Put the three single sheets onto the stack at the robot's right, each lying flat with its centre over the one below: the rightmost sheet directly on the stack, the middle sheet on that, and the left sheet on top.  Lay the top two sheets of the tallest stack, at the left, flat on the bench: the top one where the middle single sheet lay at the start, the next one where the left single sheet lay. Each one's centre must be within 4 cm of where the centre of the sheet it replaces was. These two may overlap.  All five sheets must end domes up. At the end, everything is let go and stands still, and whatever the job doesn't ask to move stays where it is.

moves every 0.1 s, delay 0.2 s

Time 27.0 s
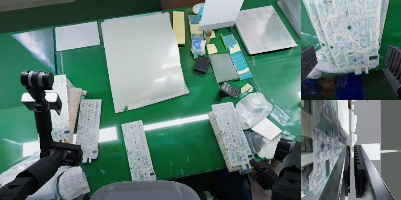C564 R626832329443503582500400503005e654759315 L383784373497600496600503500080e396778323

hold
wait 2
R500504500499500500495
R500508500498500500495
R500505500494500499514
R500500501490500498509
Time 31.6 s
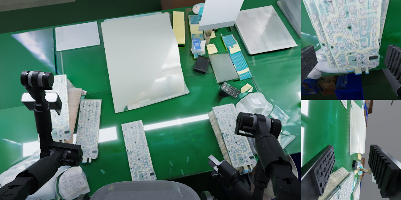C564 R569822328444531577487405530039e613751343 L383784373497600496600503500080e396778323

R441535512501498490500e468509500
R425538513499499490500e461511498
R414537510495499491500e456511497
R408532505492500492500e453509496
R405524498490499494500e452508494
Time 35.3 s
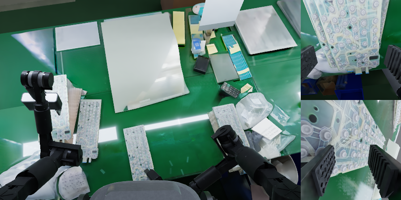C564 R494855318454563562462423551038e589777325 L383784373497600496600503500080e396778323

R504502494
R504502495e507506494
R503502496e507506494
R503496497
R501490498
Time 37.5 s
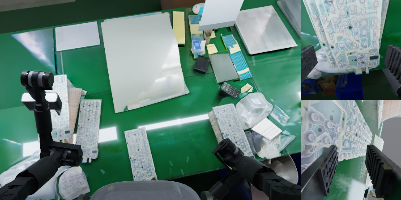C564 R503852306448544573474410536032e593788312 L383784373497600496600503500080e396778323

R506503488504501503500
R507502488506501504500
R508503486506501504500
R508503486506501505500
R505503489504501503500
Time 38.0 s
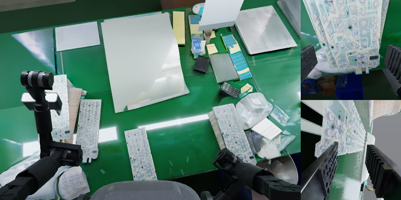C564 R507852301448533578481406527032e594793305 L383784373497600496600503500080e396778323

R504507491506501503500
R504509491509501506500
R505511489509501506496
R503508492505500504500
R500509497505500503494e499507481
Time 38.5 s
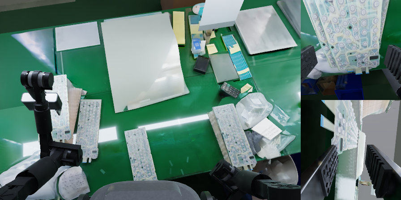C564 R510855297447517583490401514031e593798295 L383784373497600496600503500080e396778323

R498511501508500505494e495509476
R499512500507500504500
R496507504504500502495
R493502508502500502495
R493500510
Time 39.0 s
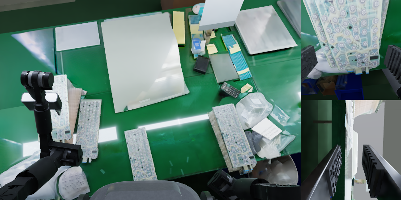C564 R510860297446503584498400502023e591801285 L383784373497600496600503500080e396778323

R494500509
R495500509501500501500
R495500508e501501496
R495500506e502501496
R498501506
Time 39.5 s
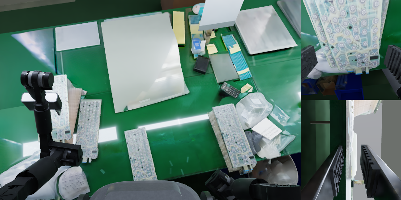C564 R506860301446501584500400500020e589801285 L383784373497600496600503500080e396778323

R498500505
R499500502501500500480
R500500501501500500480
R499500500500500501495
R499500500500500501495
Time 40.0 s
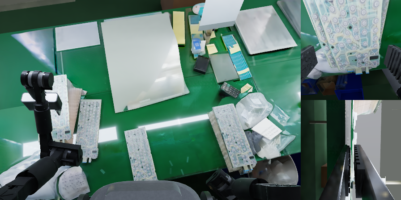C564 R506861303446500584499400499005e589801285 L383784373497600496600503500080e396778323

R500500500500500500495
R500494499
R500488500
R500486500
R500486501
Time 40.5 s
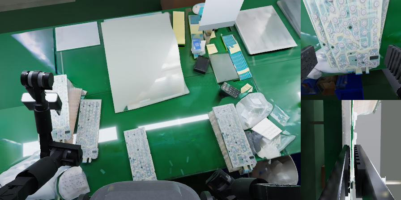C564 R505858302446500584500400500005e589801286 L383784373497600496600503500080e396778323

R500491501
R500497501e506501498
Re506501496
R502501500
hold
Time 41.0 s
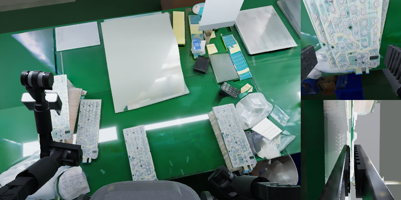C564 R505854304446499584500400499005e592800289 L383784373497600496600503500080e396778323

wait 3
R508497502e505498505
R529487507502499502495e519493519
R556476513503497504495e536484535
R581466519503497504495e550473548
R601457524502498503495e559462553
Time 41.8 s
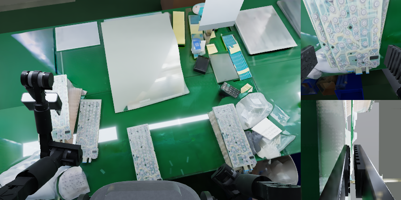C564 R513850304445497584503400498005e598797294 L383784373497600496600503500080e396778323

R611451526500500501495e562452553
R613447526498503500495e560447546
R601447524497505499495e553447536
R579454517498506498495e540456525
R547471511499504499495e524472513
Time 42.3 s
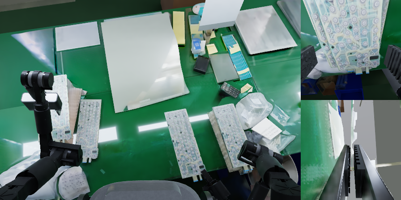C564 R571822317448495585508400499005e625777318 L383784373497600496600503500080e396778323

R519489505e510488505
R504498501
hold
hold
hold
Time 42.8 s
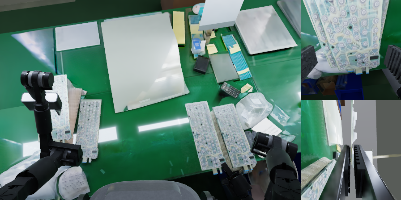C564 R583815320450496587506400499005e636766323 L383784373497600496600503500080e396778323

R508504503e507497498
R529515508e523493491
R556527513500500498495e540486482
R579532516500500495495e551480476
R590529516499499493495e551476473
R585520512497500493495e543476475
R559510507498501495495e528483483
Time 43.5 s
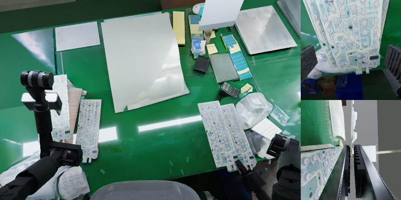C564 R612828328448499586504400501005e651760317 L383784373497600496600503500080e396778323

R525502502e511493492
R506500500
hold
hold
hold
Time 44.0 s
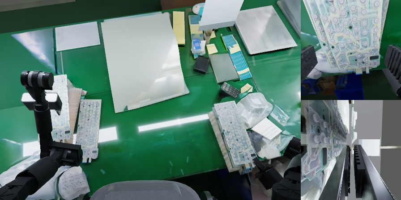C564 R628830330449503586499400503005e661754311 L383784373497600496600503500080e396778323

R500504500499500500495
R500508500498500500495
R500505500494500499514
R500501500490500498509
R501496502486500497508
R501494501483500497500
R501494502483500497500
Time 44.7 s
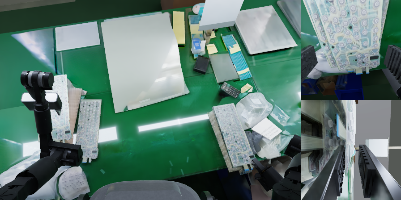C564 R627833329449515585497401516016e662750314 L383784373497600496600503500080e396778323

R501496503484500497500
R502496503485500498500
R501497501485500498500
R502496498492500498510
R502495496499499500510
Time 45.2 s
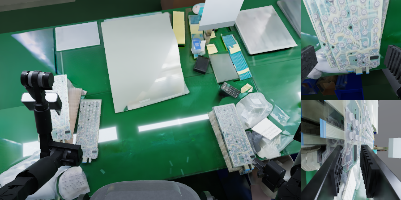C564 R628833328452547574491414550019e664731323 L383784373497600496600503500080e396778323

R503498493
R503499492
R503499493
R503499494
R503499495
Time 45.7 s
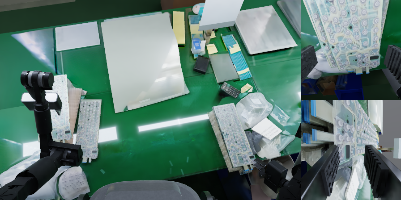C564 R629831326451548573491414550029e664727324 L383784373497600496600503500080e396778323

R502499496
R502494496503500500511
R502489495505500500511
R503488494505501500500
R502491497504501500500
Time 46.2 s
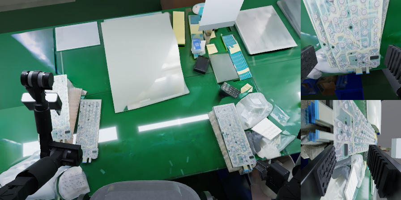C564 R630829324450546574491413548038e665728323 L383784373497600496600503500080e396778323

R501498498
hold
hold
hold
hold
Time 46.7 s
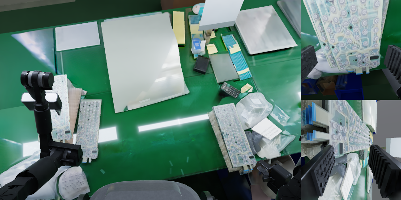C564 R631826323451542576492411544039e667728320 L383784373497600496600503500080e396778323

L499499500e500499501
L496497502501499498500e501498502
L493494504503498496500e503495504
L489490504504497495500e505493506
L487487504505496493500e506490508
L485486505506495491500e507488509
L483486504507495491500e509486510
L483487502508495490500e511484511
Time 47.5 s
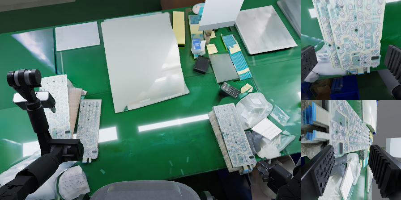C564 R631826323451542576491411544039e667728320 L377780374506600502600493505080e398774326

L484488500508494488500e513481512
L484490497508493487500e514479512
L487493496509494487500e515478512
L492496494509494487500e516477512
L497499491508494486500e517475512
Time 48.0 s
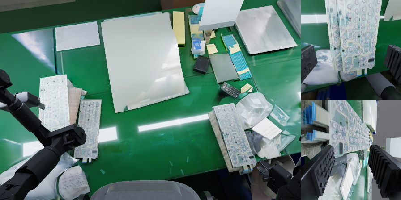C564 R631826323451542576491411544039e667728320 L368774373527594520595470512080e405764332

L502502489508495486500e518473511
L507505488508495485500e519472510
L514507488507496485500e519471509
L519509488506497486500e519472508
L525508488506497487500e519472507
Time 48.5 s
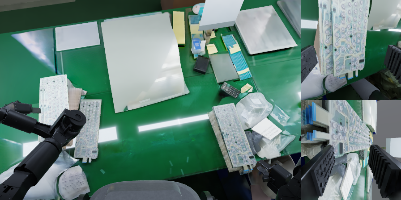C564 R631826323451542576491411544039e667728320 L369777367547581536583446514080e414751338

L529508488505498487500e519472506
L532507489505499487500e517472505
L534505490504499488500e516474503
L534504490504500489500e515476502
L533503491504501490500e513479502
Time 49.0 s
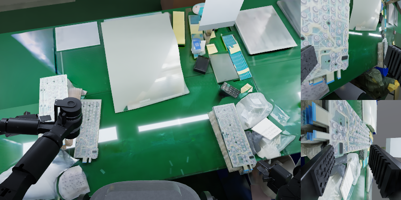C564 R631826323451542576491411544039e667728320 L382781361561566544569429511080e422738341

L529501493502500492500e511482501
L524500494502500494500e509485500
L518499496502501495500e506489500
L510499498501501497500e503494500
L504499499e501497500
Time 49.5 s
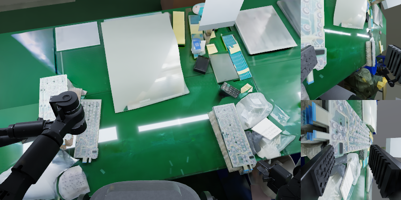C564 R631826323451542576491411544039e667728320 L397782357570554547559419506080e428729341

hold
hold
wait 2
L500502499500499499500e499500500
L500506494499499498500e497502501
L501512488498498497500e493506501
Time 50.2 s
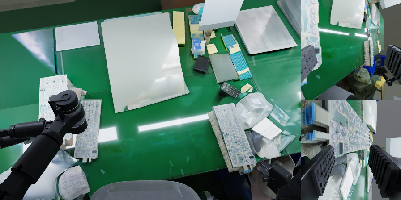C564 R631826323451542576491411544039e667728320 L399782356571552547557418506080e428728342

L501518483497496495500e490509502
L502522477497495493500e485511503
L504525473497494492500e482514503
L507526470496492491500e480515503
L509525469496491490500e477517503
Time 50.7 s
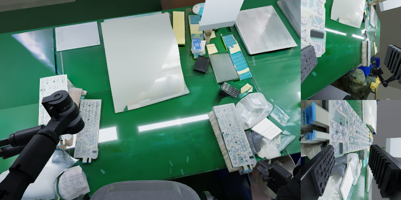C564 R631826323451542576491411544039e667728320 L400790348572548550550414511080e423731343

L511522469498490489500e473518502
L513519470499488489500e471519502
L514516474499486489500e469519501
L516512478500485489500e468518500
L515508483501484490500e466518499
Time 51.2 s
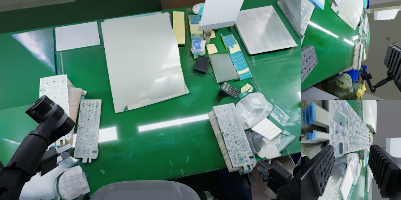C564 R631826323451542576491411544039e667728320 L408802331569534563527406521080e409741343

L513504489502483491500e464517498
L510500496503482493500e463516496
L507497502504480494500e463515495
L503495507504480495500e463514494
L499493511504481496500e463512493
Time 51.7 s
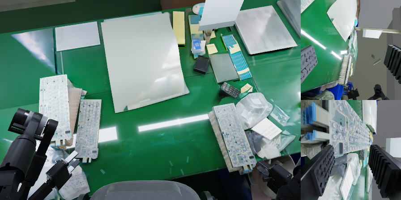C564 R631826323451542576491411544039e667728320 L416803327550520584507402520080e391749342

L494492515505481497500e464511492
L489492517505481499500e465510491
L487491517505482500500e467508491
L485491517505484500500e470507491
L483492515504486501500e474505491
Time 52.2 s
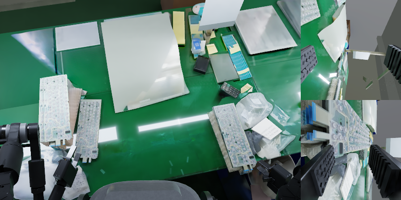C564 R631826323451542576491411544039e667728320 L414799334523511597498401512080e375754338

L484493513503488502500e478503492
L486494511502490501500e482502494
L489496507502493501500e487502495
L493498504501496501500e493502497
L497499501e497501499
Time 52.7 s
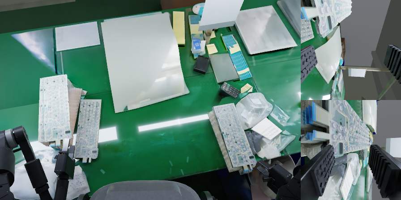C564 R631826323451542576491411544039e667728320 L406794341501505600499400505080e363756334

L499500500
hold
hold
hold
L500505502501500500460
L500511504502500501460
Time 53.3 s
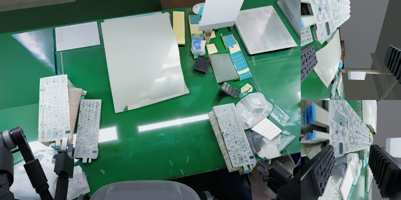C564 R631826323451542576491411544039e667728320 L405794342499504600499400504080e361757333

L500513505503500501472
L500512504503499500490
L500512504502499501500e495508493
L500513504502500501500e494508493
L498513504503500501500
